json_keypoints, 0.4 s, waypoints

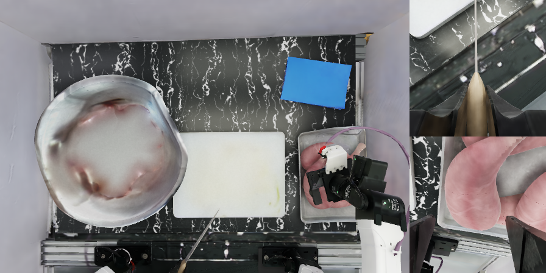R 281 -379 106, 7 4 -100, 31 -95 -1, 88. L 20 77 103, 61 -46 -64, -56 -82 5, 20. Camera 455 0 852, -2 1 -100, 0 -100 -1
{"right": {"points": [272.8, -383.6, 225.1, 264.6, -328.1, 106.2, 298.0, -430.5, 104.9]}, "left": {"points": [-53.9, 132.4, 179.7, 8.3, 60.6, 103.7, 30.9, 93.6, 101.6]}}

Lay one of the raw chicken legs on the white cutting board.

{"right": {"points": [272.8, -383.7, 225.2, 264.4, -327.9, 106.2, 298.2, -430.8, 104.9]}, "left": {"points": [-52.3, 140.9, 181.6, 20.4, 83.0, 105.0, 31.2, 99.8, 105.2]}}
